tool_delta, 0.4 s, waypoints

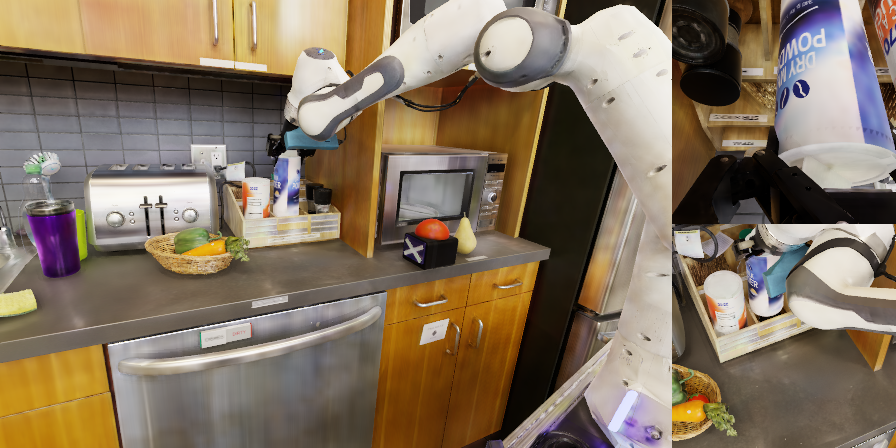R -136 136 1046, -27 78 56, -90 -1 -43, 71. Camera 367, 1 29 96, 100 -5 0

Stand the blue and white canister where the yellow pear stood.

R485494470501501498459
